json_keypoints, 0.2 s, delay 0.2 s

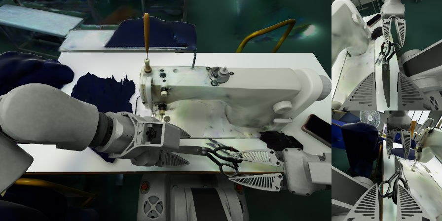R 402 -44 65, 15 85 -51, 97 -3 23, 49. L 441 95 97, 12 -64 -76, -97 8 -22, 60. Camera 304 145 531, 51 0 -86, 1 -100 0
{"right": {"points": [383.7, -145.7, 126.4, 368.3, -43.1, 57.1, 435.0, -45.1, 73.1]}, "left": {"points": [427.1, 172.1, 187.9, 402.7, 98.0, 88.3, 480.3, 91.7, 106.0]}}

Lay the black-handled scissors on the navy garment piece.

{"right": {"points": [383.7, -145.8, 126.4, 388.6, -43.8, 62.0, 414.8, -44.6, 68.3]}, "left": {"points": [431.2, 159.4, 173.1, 407.4, 85.4, 73.4, 484.6, 79.3, 91.2]}}
